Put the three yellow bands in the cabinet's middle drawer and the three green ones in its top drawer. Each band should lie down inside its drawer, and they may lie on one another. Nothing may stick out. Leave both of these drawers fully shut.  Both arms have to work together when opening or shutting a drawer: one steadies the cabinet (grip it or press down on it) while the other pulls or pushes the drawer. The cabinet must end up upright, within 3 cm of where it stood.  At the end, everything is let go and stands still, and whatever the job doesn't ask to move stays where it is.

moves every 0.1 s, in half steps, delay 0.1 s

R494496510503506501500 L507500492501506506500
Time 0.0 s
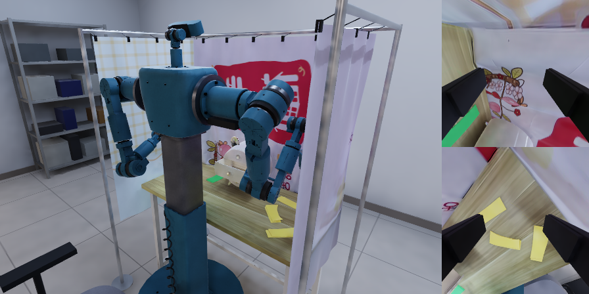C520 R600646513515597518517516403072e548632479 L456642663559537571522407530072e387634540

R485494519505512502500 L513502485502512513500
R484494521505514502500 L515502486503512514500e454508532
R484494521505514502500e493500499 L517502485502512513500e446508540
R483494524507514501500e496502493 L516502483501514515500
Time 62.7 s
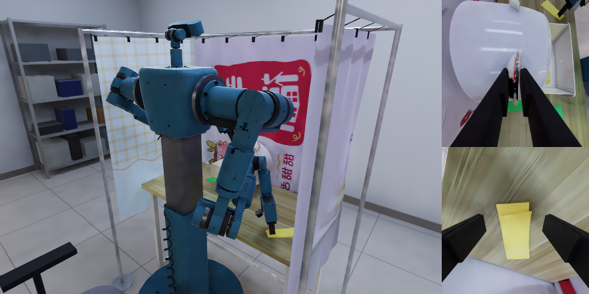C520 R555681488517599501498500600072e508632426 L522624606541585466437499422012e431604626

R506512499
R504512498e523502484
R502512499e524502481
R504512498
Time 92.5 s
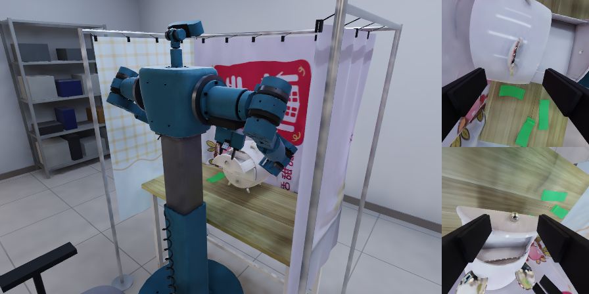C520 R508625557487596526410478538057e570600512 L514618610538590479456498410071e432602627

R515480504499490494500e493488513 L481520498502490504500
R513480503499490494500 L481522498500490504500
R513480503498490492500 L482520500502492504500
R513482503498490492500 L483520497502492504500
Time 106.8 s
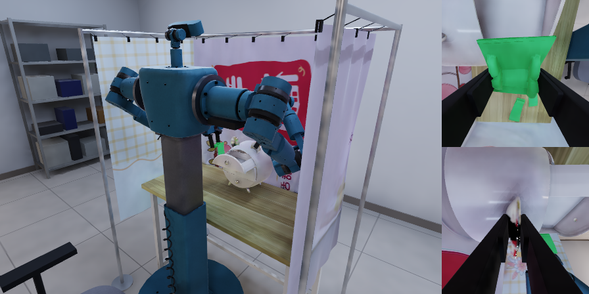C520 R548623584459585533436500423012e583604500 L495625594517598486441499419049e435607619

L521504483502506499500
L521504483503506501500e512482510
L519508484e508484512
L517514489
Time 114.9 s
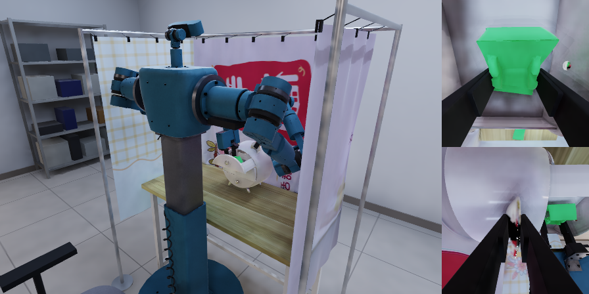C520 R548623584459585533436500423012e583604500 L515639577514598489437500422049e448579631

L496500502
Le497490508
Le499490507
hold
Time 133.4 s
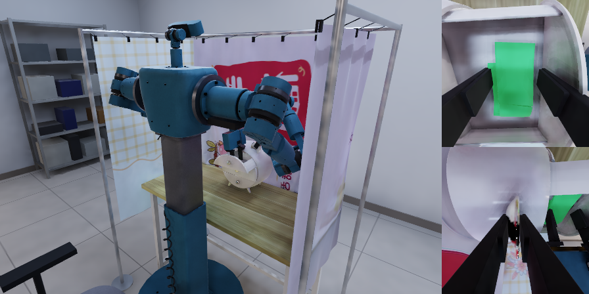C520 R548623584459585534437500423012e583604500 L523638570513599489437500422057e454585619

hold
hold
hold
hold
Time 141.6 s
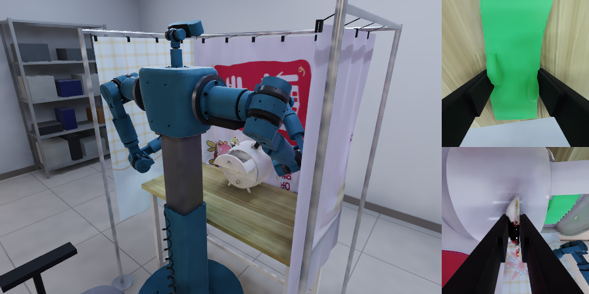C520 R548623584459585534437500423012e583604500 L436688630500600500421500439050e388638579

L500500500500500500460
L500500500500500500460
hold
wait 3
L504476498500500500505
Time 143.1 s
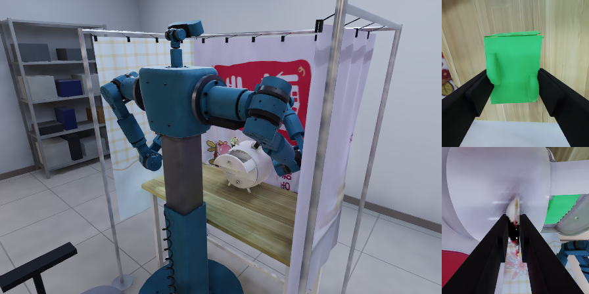C520 R548623584459585534437500423012e583604500 L459664619527596495429516431050e405636575

L584438467481492471500
L585436464481492471500
L586436461481490471500
L579442456481492476500e521492501
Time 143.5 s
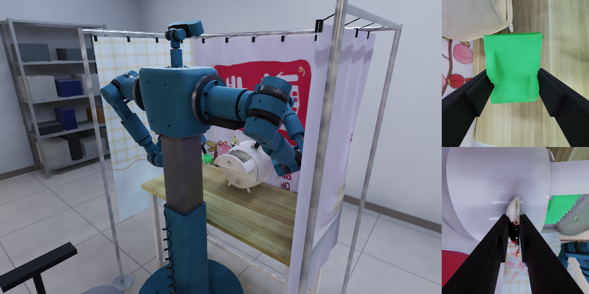C520 R548623584459585534437500423012e583604500 L477650611547587484438520424050e415634574

L569446450482492482500e508496507
L533470463490496498500
L511488472496500509500
L505490475498502510500e499498525
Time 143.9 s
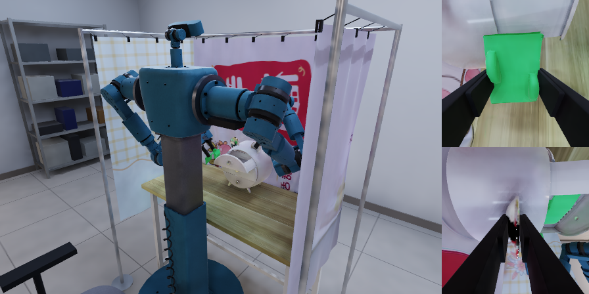C520 R548623584459585534437500423012e583604500 L489641602555580478443516419050e420632574

L504490473498502510500e490500534
L521474467498500523500
L543450456495502534500
L546452463497504526500e585448540
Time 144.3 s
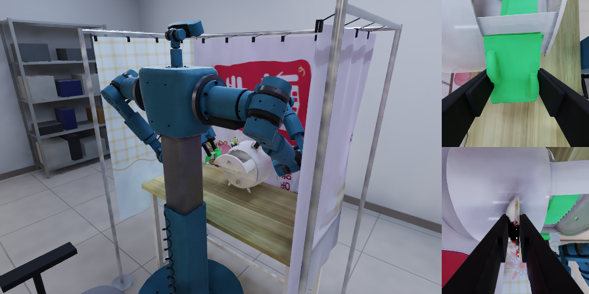C520 R548623584459585534437500423012e583604500 L492637595542587475441505419050e426628579

L536468478500502518500e546464542
L524488486512500523500
L522498487521500525500
L521502485524502526500e532466529
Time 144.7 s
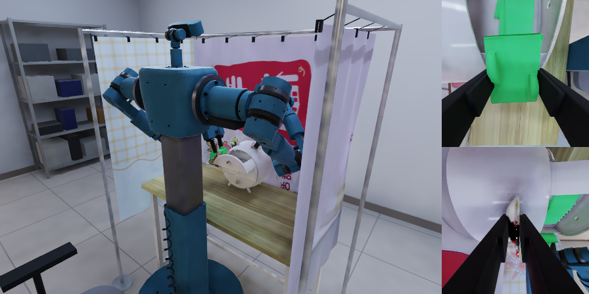C520 R548623584459585534437500423012e583604500 L499631590525594479441497419050e441619586

L521504487522502527500e530464538
L520506490522502527500
L519506488523500524500
L520504486523500524500
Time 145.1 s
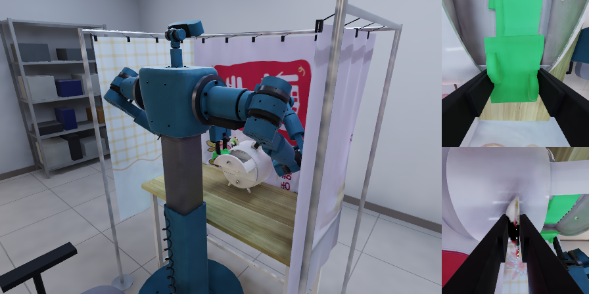C520 R548623584459585534437500423012e583604500 L503633587504600495441499419050e448610591

L519504488522500527500e547430548
L521502492514500515500e535444538
L522502491507502505500
L521504487
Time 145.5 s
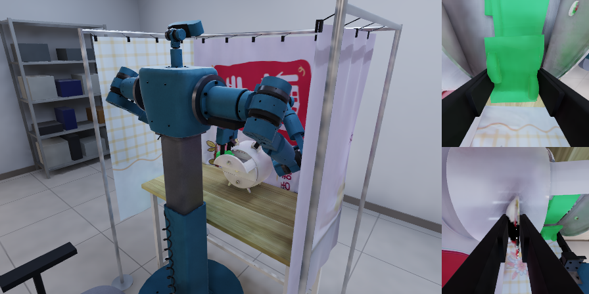C520 R548623584459585534437500423012e583604500 L507634584490599508441501419050e456599598

L520506486
L520506486503500501500e517464521
L521504487504500503500e521456523
L521502489503500501500
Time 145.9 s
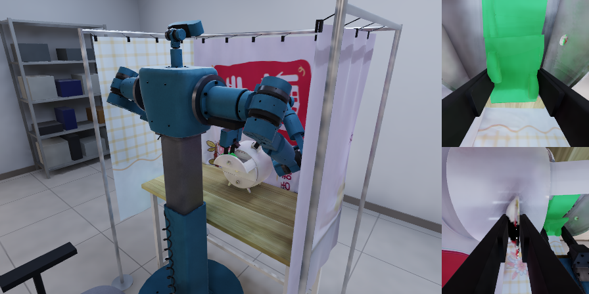C520 R548623584459585534437500423012e583604500 L512635579489599509440500420050e460593600

L521502487499500498500
L518504487498500496500
L512502492
L512500492496498497500e504480518
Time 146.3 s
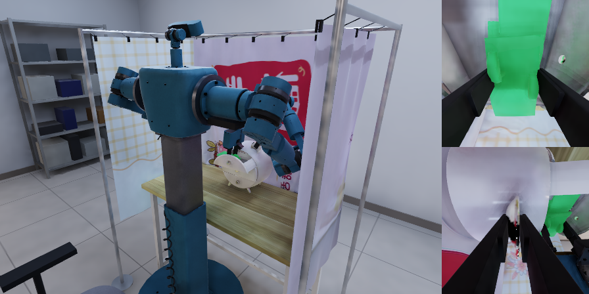C520 R548623584459585534437500423012e583604500 L516636577490599508440501420050e462589602

L513500491496498496500e502480521
L513500494497500495500
L512502492
L509502491496500497500
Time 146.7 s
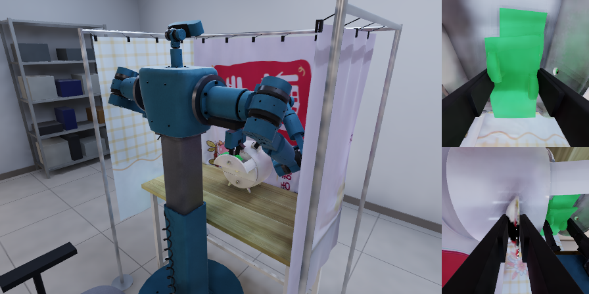C520 R548623584459585534437500423012e583604500 L518636575493600506441500419050e463586604

L506502495e502478521
L506502495499500498500e504472525
L507498501501500497500
L507500496
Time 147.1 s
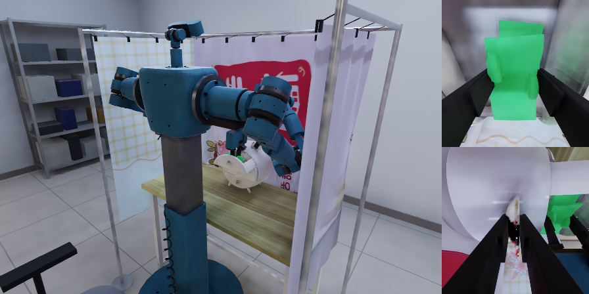C520 R548623584459585534437500423012e583604500 L520637573495600504441500419050e463583607

L506502495498500496500
L504502496e501480520
L504500496e504472521
L505498502499500498500
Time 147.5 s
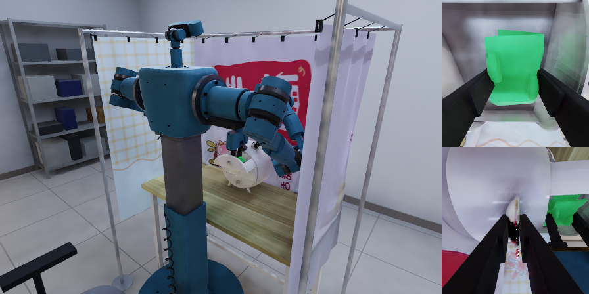C520 R548623584459585534437500423012e583604500 L521637572497600503441500420050e463581608

L505500497
L504502498
L504500498e502480513
L503500496499500498500e502476517
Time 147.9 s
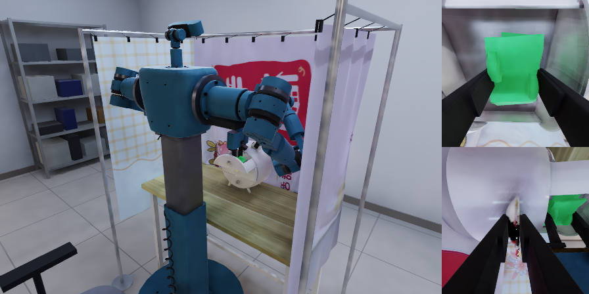C520 R548623584459585534437500423012e583604500 L522637571498600502441500420050e464579609

L504500500
L504500500
hold
L501500497499500498500e500482513
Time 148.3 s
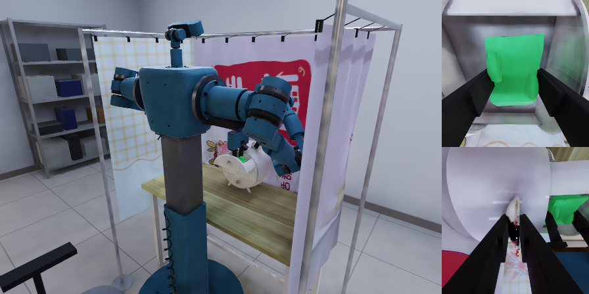C520 R548623584459585534437500423012e583604500 L523637571498600501441500419050e464576611

L503500496e501480515
L504500503
L504500498499500498500
L504500498
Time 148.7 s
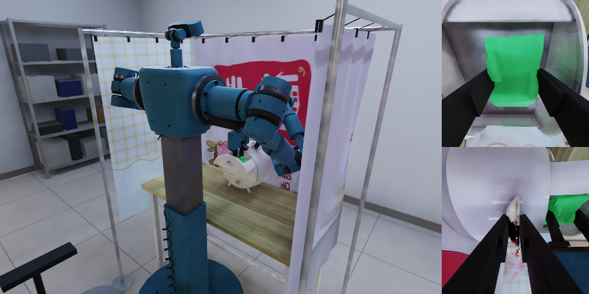C520 R548623584459585534437500423012e583604500 L524637570499600501441500420050e465573612

Le502488508
Le502486508
hold
hold
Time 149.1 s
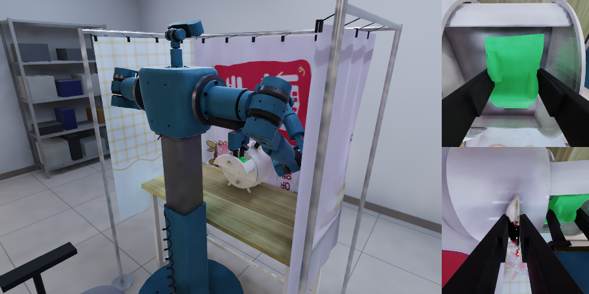C520 R548623584459585534437500423012e583604500 L524637570500600500441500420050e465572613

hold
L500500500498500501514
L500500500498500501510
hold
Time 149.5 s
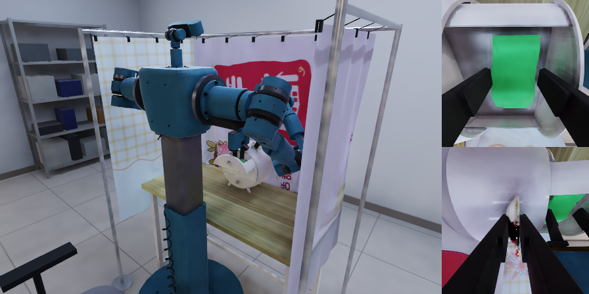C520 R548623584459585534437500423012e583604500 L524637570500600500440500420059e465572613

hold
hold
hold
hold
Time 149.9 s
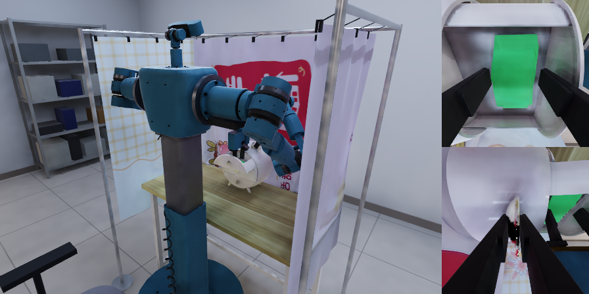C520 R548623584459585534437500423012e583604500 L524637570499600500440500420060e465571613

L500472500
L500442500
L490420494
L475404486
L457420477
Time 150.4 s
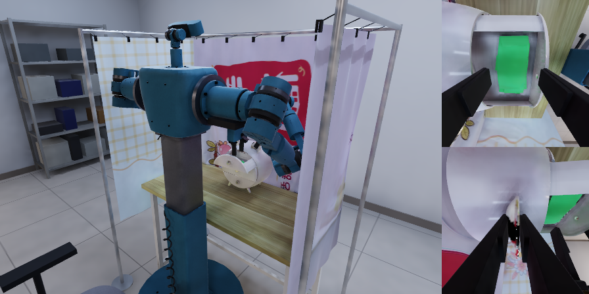C520 R548623584459585534437500423012e583604500 L522624569499600500441499419060e466565615

L441440467
L463472480e497476513
L494494496e498482510
hold
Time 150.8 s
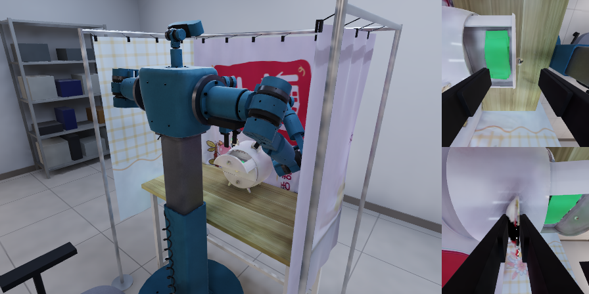C520 R548623584459585534437500423012e583604500 L513613564499600499440499420060e466560617

hold
hold
L491506496498498496500
L482512491496498493500
L479516490495500494500
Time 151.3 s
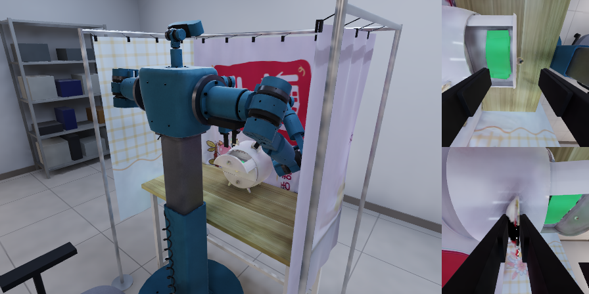C520 R548623584459585534437500423012e583604500 L512614564501600499441500419060e465560618

L479514490495502494500e483502524
L479514490495500494500e483498524
L479514493497500495500
L479514490497500495500
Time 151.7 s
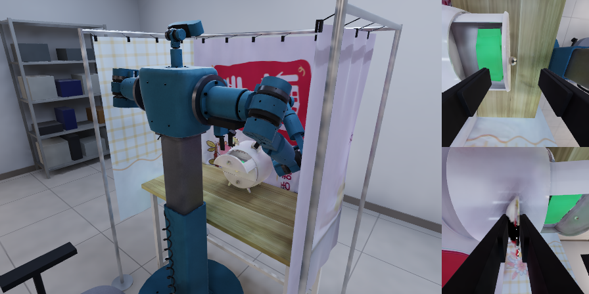C520 R548623584459585534437500423012e583604500 L508617562506600495441500419060e461563623

L479514490495500494500
L479516490495500494500
L479516490495500494500
L479514488495500494500e481514516
